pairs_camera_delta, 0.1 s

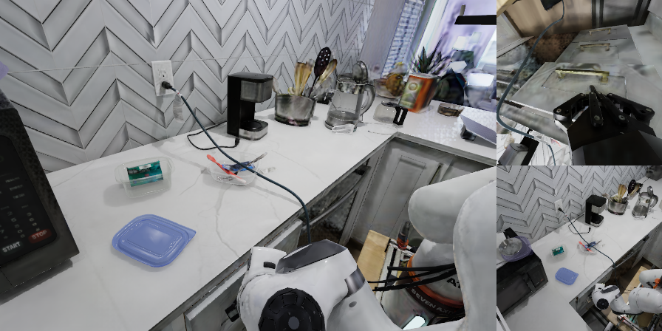R 0 301 570, -13 39 91, -80 50 -33, 0. Camera 446, 5 -85 -52

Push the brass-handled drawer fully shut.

position x=-27 y=-10 z=+13 rotation rx=+1.4 ry=-1.8 rz=+1.0 grip=+1
